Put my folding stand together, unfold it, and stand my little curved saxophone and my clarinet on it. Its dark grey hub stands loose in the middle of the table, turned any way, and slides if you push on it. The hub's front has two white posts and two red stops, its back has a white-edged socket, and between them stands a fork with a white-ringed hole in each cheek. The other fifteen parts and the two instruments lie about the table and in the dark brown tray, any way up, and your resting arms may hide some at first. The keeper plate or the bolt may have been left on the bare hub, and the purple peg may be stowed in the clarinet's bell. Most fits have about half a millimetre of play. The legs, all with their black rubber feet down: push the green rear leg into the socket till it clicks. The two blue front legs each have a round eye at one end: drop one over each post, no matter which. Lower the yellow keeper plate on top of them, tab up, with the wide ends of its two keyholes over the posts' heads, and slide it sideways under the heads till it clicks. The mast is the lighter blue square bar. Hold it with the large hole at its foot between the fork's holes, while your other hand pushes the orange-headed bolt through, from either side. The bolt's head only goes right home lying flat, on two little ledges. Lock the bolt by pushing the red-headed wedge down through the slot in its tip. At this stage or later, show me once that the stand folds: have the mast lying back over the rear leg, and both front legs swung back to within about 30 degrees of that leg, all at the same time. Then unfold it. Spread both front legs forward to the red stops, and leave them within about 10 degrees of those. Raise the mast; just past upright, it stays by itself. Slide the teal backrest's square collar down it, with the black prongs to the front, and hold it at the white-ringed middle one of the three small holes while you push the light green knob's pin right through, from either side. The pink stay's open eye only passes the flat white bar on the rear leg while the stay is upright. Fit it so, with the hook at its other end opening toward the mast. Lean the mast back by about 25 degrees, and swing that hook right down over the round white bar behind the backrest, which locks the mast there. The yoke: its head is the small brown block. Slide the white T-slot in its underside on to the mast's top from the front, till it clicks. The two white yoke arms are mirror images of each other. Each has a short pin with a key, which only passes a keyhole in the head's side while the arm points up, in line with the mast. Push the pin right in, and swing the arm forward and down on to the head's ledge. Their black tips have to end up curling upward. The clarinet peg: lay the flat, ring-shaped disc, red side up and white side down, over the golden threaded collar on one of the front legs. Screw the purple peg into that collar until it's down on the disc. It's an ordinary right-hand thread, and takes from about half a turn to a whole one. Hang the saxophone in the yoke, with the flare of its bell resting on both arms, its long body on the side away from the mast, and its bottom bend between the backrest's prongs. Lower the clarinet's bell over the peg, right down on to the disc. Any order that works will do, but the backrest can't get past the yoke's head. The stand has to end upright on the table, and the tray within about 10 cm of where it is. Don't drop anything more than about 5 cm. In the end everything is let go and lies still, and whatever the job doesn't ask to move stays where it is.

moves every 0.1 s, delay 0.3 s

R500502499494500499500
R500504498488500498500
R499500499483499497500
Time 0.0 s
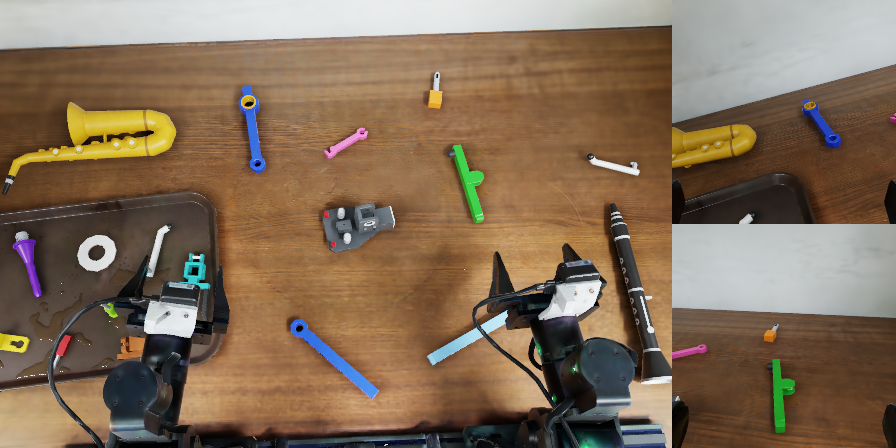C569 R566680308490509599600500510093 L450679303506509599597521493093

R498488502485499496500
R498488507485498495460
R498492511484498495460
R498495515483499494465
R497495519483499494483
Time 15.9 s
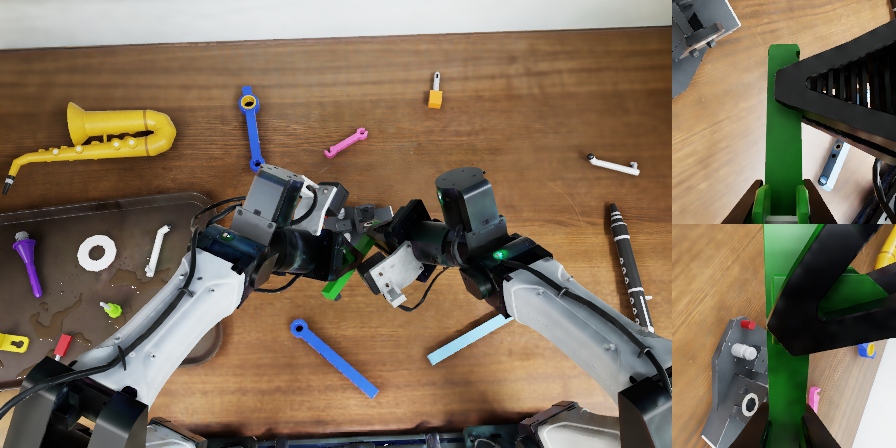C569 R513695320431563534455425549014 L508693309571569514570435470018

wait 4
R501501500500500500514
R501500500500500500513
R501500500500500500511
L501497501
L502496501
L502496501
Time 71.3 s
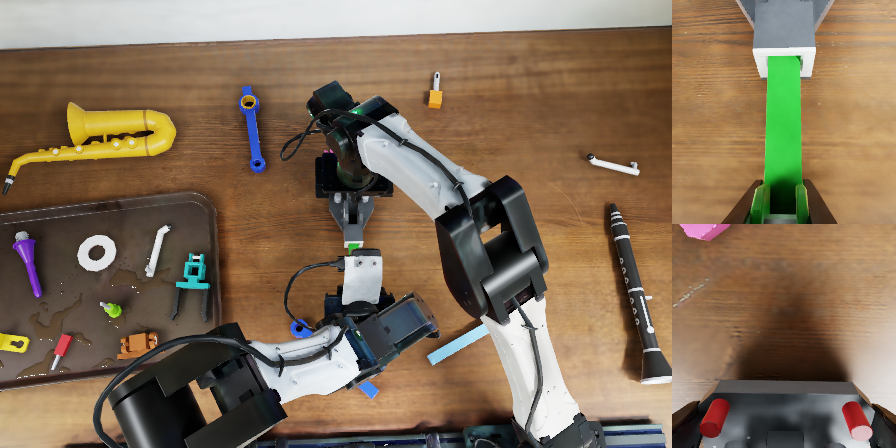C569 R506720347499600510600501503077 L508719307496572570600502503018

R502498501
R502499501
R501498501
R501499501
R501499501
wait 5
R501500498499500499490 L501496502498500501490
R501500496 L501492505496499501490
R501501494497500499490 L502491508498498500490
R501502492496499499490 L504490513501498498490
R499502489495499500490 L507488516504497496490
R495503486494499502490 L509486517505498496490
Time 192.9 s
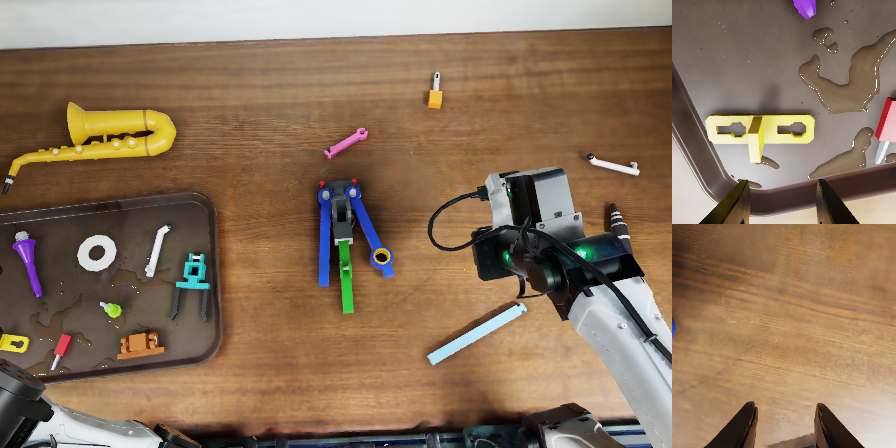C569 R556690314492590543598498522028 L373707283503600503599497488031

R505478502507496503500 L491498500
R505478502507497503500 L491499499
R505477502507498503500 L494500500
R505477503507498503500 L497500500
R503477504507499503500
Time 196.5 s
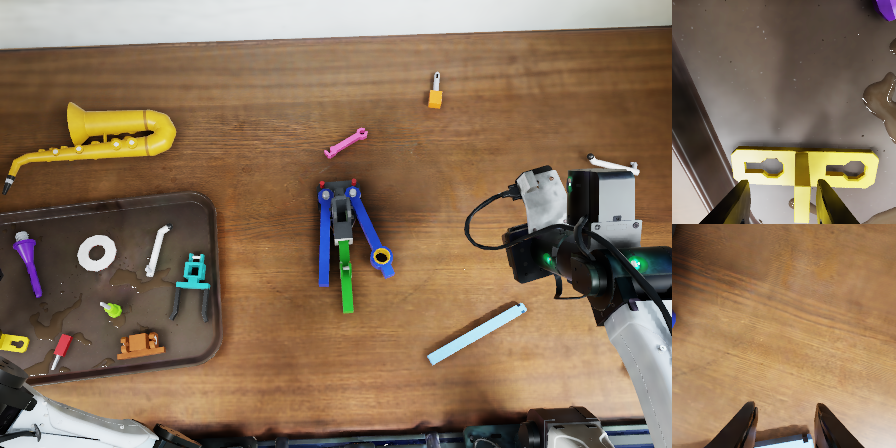C569 R562683314486587547595499530028 L366717285498600505599503489031

L515508499500501496500
L514507499499501496500
L511504500500501497500
L507502501
L505501500
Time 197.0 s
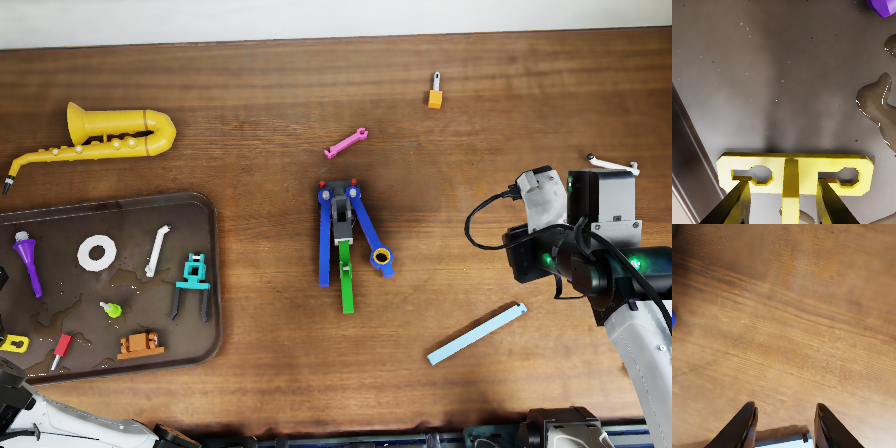C569 R562683314486587547595499530028 L368719284500600505599501489031

L502499501
hold
hold
hold
L500499500500500500469
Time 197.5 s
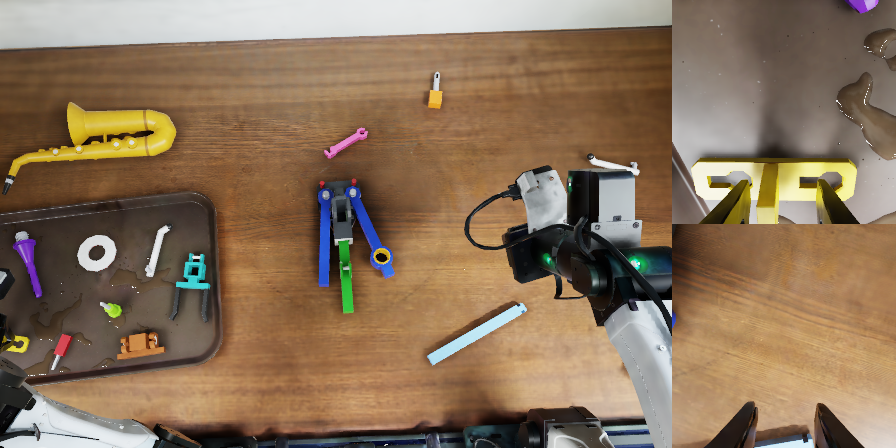C569 R562683314486587547595499530028 L370720284502600505599499489031

L500499500500500500469
L499499500500500500490
L499499500500500500494
L499499501500500500494
L499499501500500500494
hold
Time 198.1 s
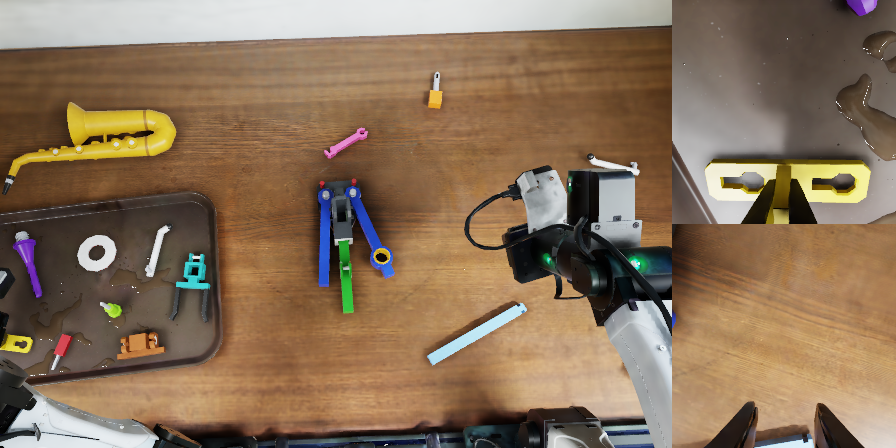C569 R562683314486587547595499530028 L370720284502600505599499488007

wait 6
L498499501
L498499501
L498500501
hold
hold
hold
hold
L500489500
L500477500
L496473514
L491473529501498503494
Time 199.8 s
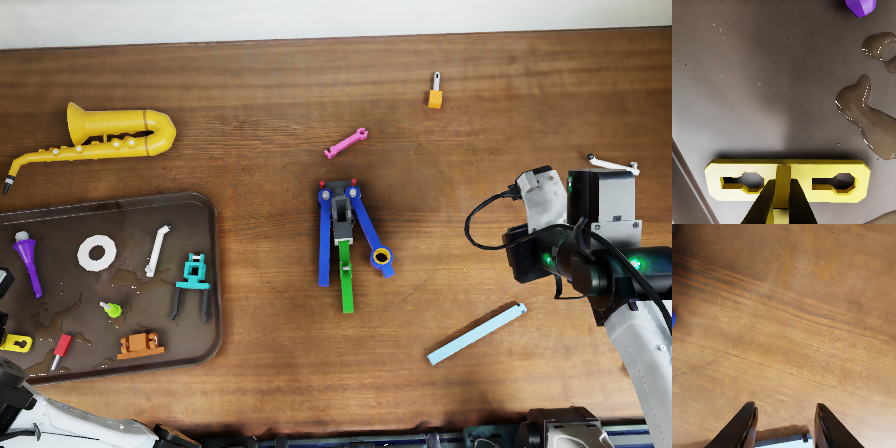C569 R562683314486587547595499530028 L370720284502600505599498488007

L491478532501498503494
L501488532499496501494
L510495531498495498494
L513494535498494499494
L508496524498494500494
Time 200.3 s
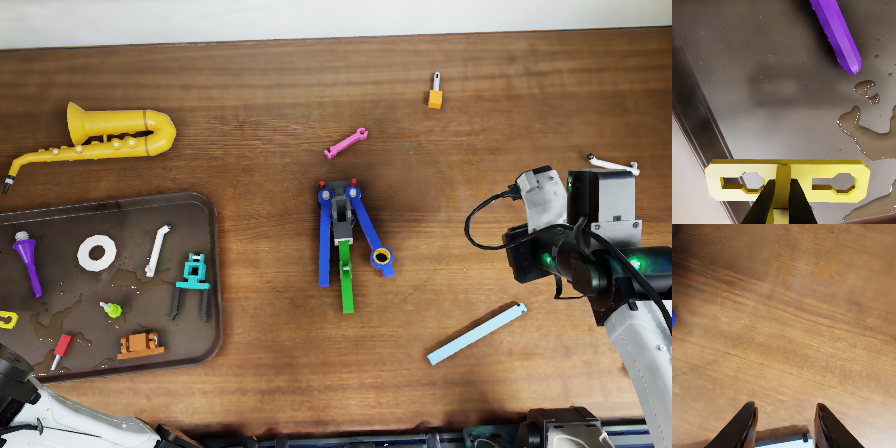C569 R562683314486587547595499530028 L368710293501600506599500486007

L511497521498494500494
L517498522498494499494
L520496527498494500494
L515498521498495500494
L517498519498494500494
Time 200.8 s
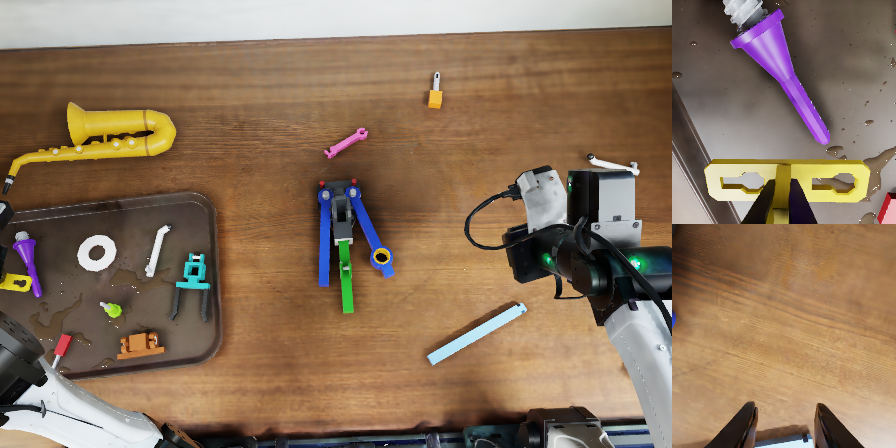C569 R562683314486587547595499530028 L373706306502600505599499488007

L521499519497494500494
L525498523497494500494
L518500518498495501494
L518500516498495501494
L521500517497494501494
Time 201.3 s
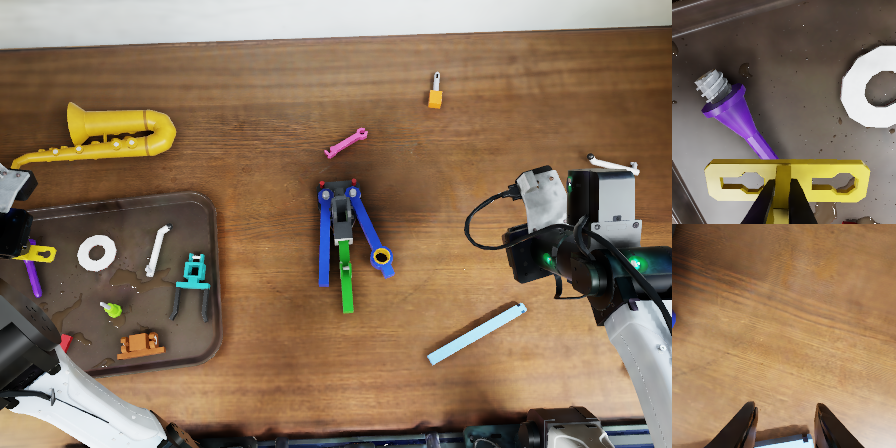C569 R562683314486587547595499530028 L383703317502600505600498490007

L526498521497494501494
L520501515497495501494
L519501513497495501494
L522501514497494502494
L527500518498494502494
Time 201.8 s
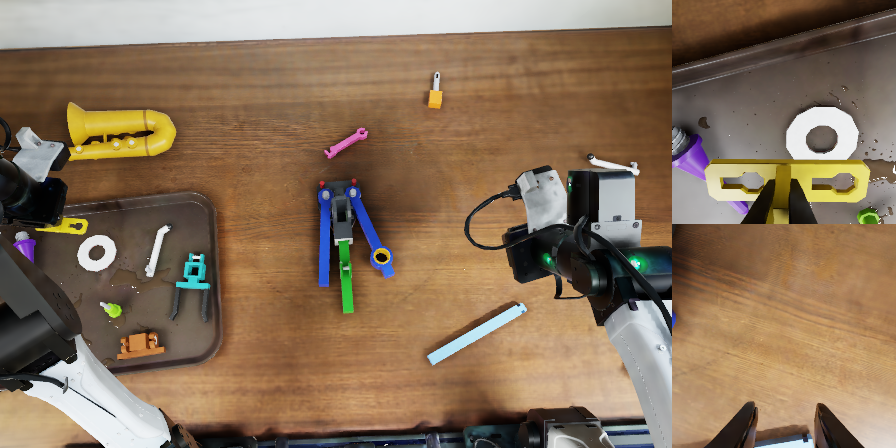C569 R562683314486587547595499530028 L394701328503600505600498491007

L521501513498496502494
L520502512497495502494
L523502512497495502494
L528502516498494502494
L522502512498495502494
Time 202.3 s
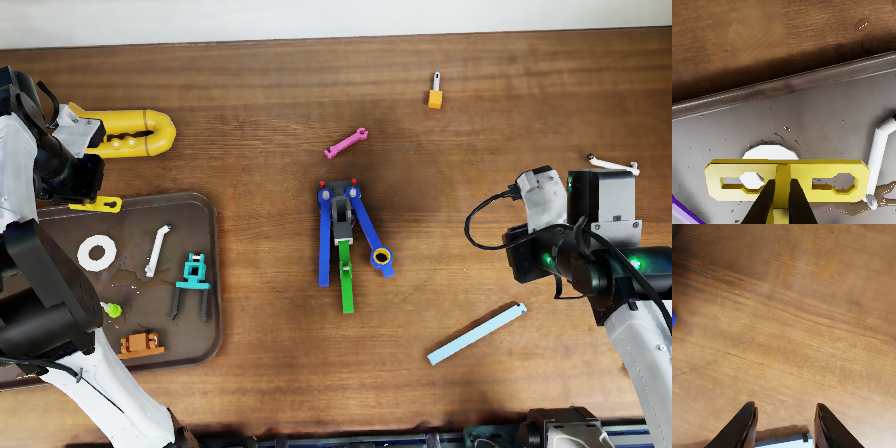C569 R562683314486587547595499530028 L406700336503600505600498493007

L521502511498495502494
L524502511497495502494
L529502514498494502494
L522503510498495502494
L522503509498495503494
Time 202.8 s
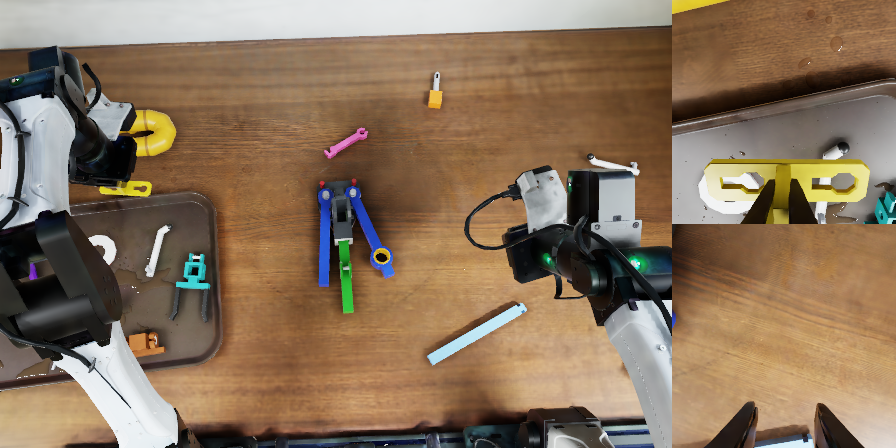C569 R562683314486587547595499530028 L417699342503600505600497495007

L524503509498495503494
L529503512498494503494
L523504508498495502494
L522504508498495503494
L525504508498495503494
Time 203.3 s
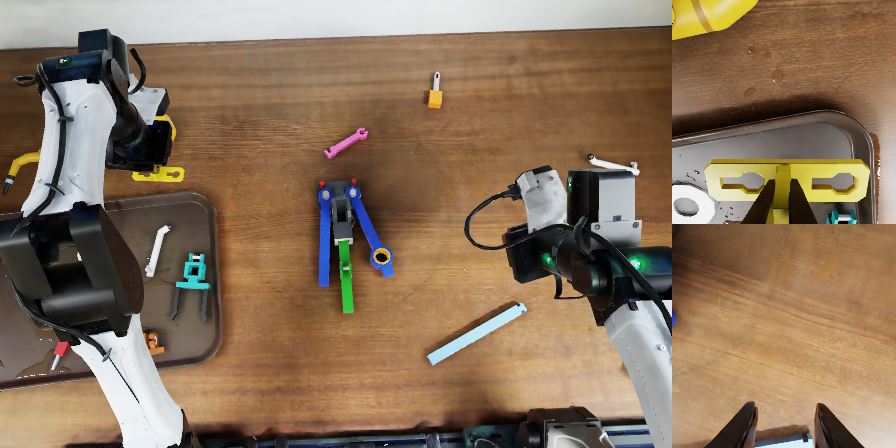C569 R562683314486587547595499530028 L431698348503600505600497496007

L530504511499495503494
L523505507499496503494
L523505506498495503494
L525505506498494503494
L530506508499494503494
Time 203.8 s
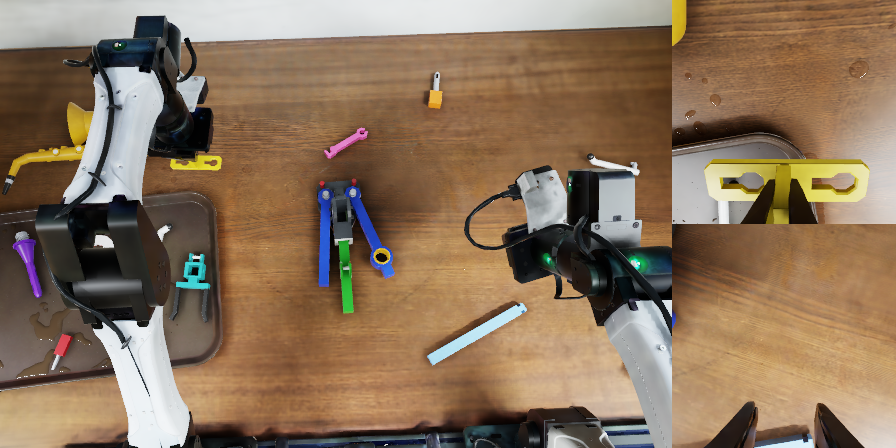C569 R562683314486587547595499530028 L446698353504600505600497497007

L523506505499495503494
L523506503499495503494
L526506503499495504494
L531507504499495504494
L523507502499496504494
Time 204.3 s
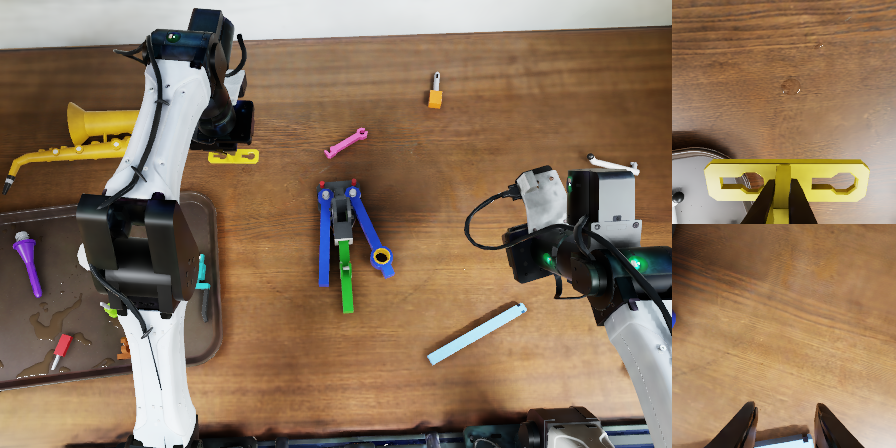C569 R562683314486587547595499530028 L460698355504600505600496498007

L524508500499495503494
L525508499499494504494
L530509499500494504494
L522509499499495504494
L523510495499495504494
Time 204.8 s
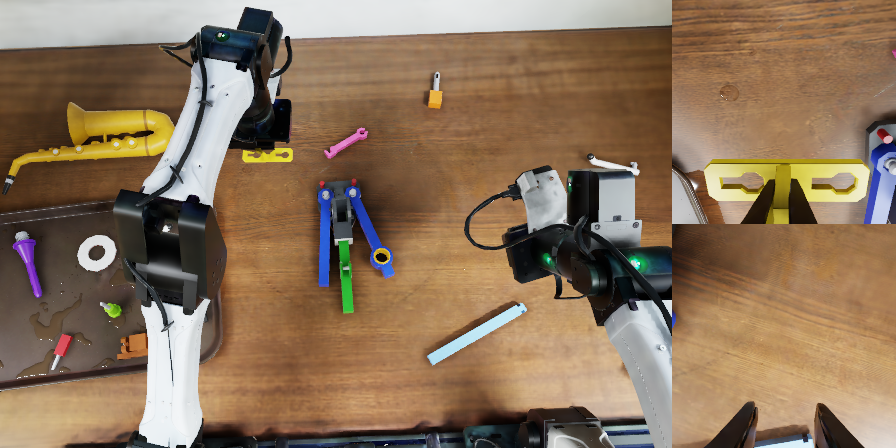C569 R562683314486587547595499530028 L473699356504600505600496500007

L525511494500495504494
L529512492500494504494
L521512493500495504494
L519514491500495503494
L514515489500495504494
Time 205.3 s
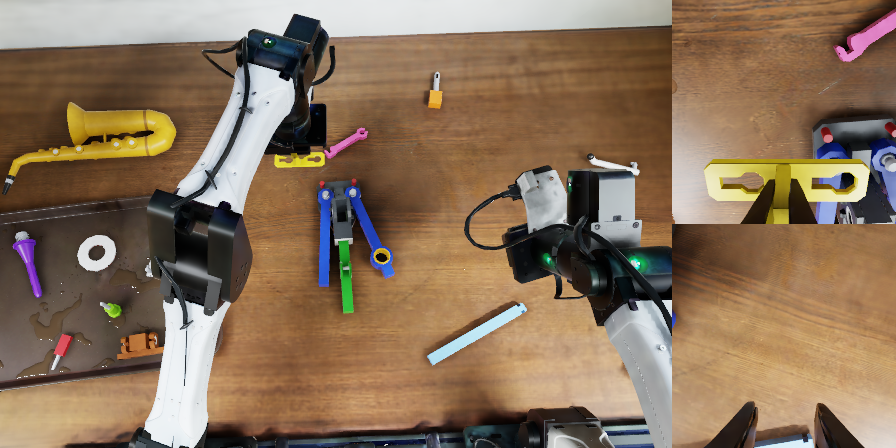C569 R562683314486587547595499530028 L487700354504600504600496503007

L511516484499495504494
L510509485500495504494
L505501489501496504494
L500497494503496503494
L497499496504496503494
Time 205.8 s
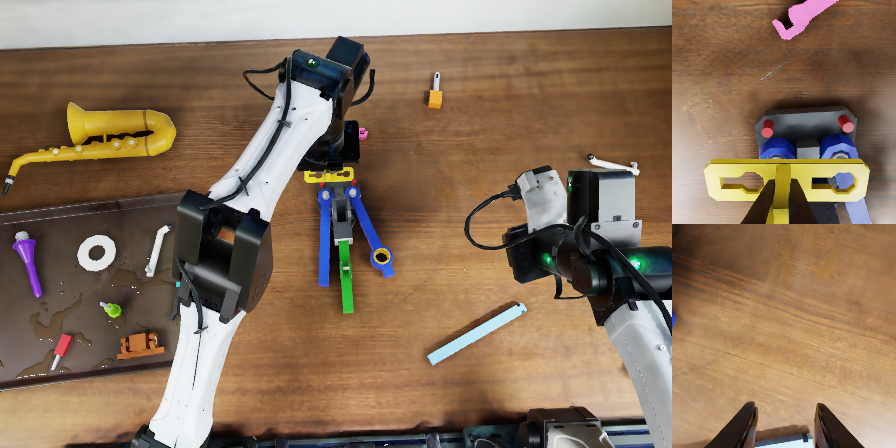C569 R562683314486587547595499530028 L498706350503600503600497505007

L495500495503497503494
L495498495502498503494
L494498497502498503494
L493499499503498503494
L493501499503498503494
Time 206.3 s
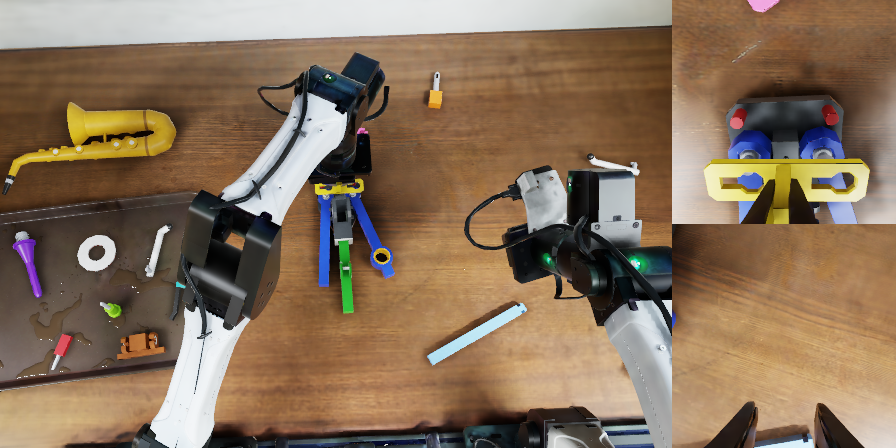C569 R562683314486587547595499530028 L501710347503600502600497507007

L493501498503498503494
L493498499503498503494
L492495499503499503494
L492495499502499503494
L492495499502499503494
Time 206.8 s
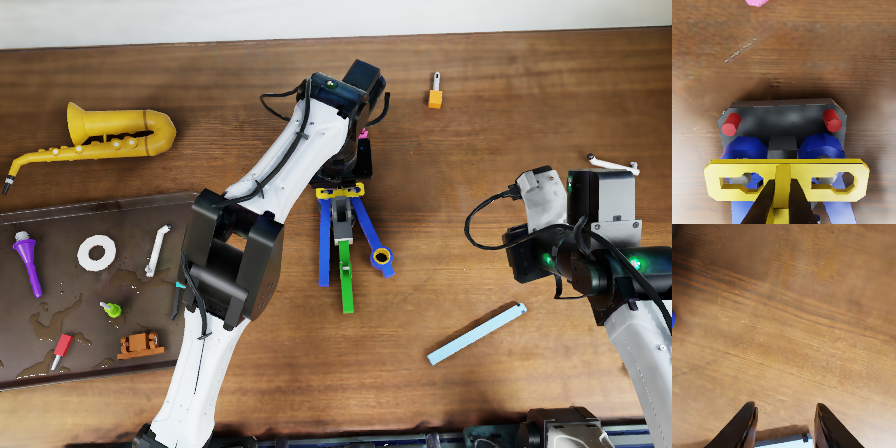C569 R562683314486587547595499530028 L502712347503600502600497507007

L493495499502499503494
L493495499502499503494
L493495499502499503494
L495496500502499502494
L497497501
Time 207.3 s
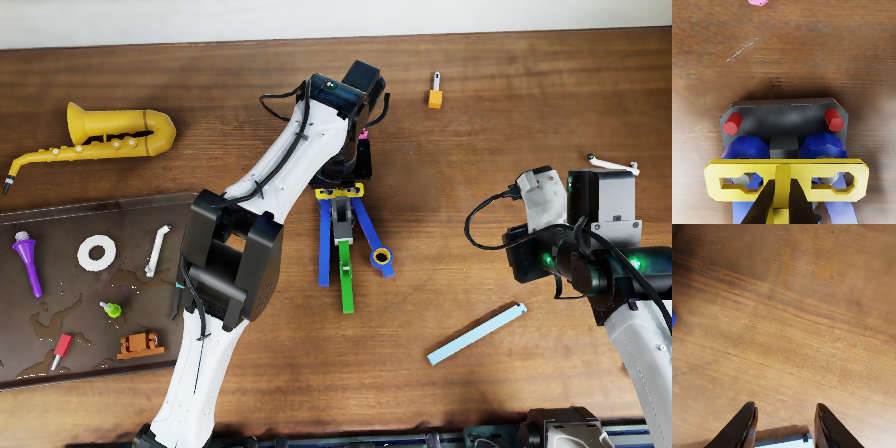C569 R562683314486587547595499530028 L501712346502600503600497507007

hold
hold
hold
hold
L501502499
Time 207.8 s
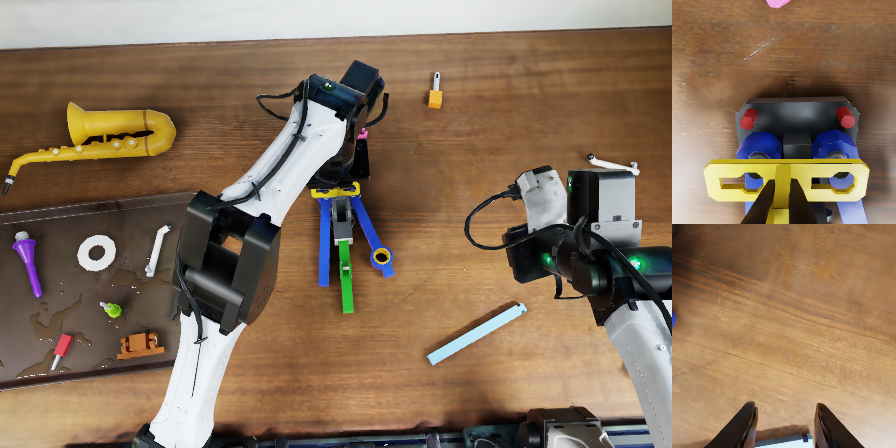C569 R562683314486587547595499530028 L500711346500600505600500508007

L502504499499500500494
L502505499
L502506499
L502508499498501501494
L502510499
L501510499
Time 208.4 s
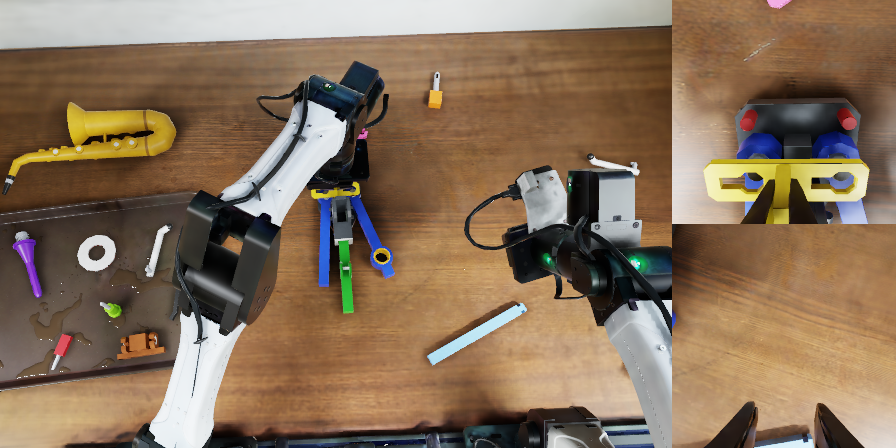C569 R562683314486587547595499530028 L500711346500600505600499509007

L501510499
L501510499
L501510499
L501510499
L501509499
L501509499
L501506500
L501502501
hold
L501499502
